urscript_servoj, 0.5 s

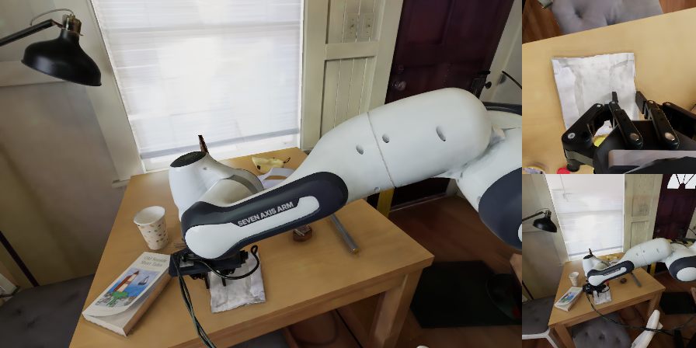R joints 12 72 -7 -45 6 117 65, 783 128 18, 0 -1 -100, 83 56 -1, 36. Camera 469 435 536, 42 -78 -47, -89 -45 -6
servoj([0.2176, 1.2537, -0.1191, -0.7850, 0.0989, 2.0347, 1.1272])
rq_move(149)

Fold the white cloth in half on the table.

servoj([0.2132, 1.2497, -0.1162, -0.7929, 0.1091, 2.0364, 1.1221])
rq_move(254)
